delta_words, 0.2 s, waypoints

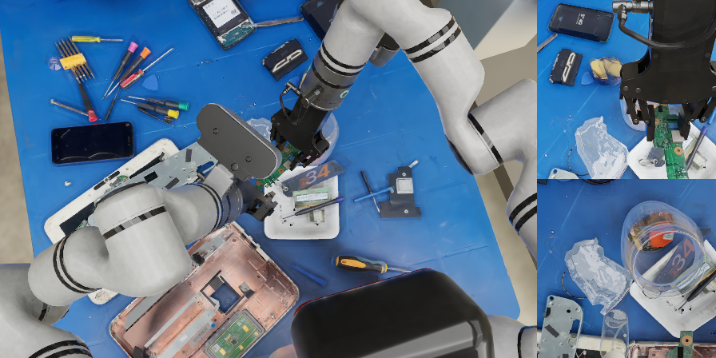R 29 766 219, -29 90 -34, 75 -1 -66, 27. L -18 742 163, 28 91 32, 75 0 -67, 41. Camera 959, 0 97 23, 100 0 0

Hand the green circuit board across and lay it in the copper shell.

R right 0 tipaway 0 close 13 L right 18 down 14 away 18 tipaway 0 close 3
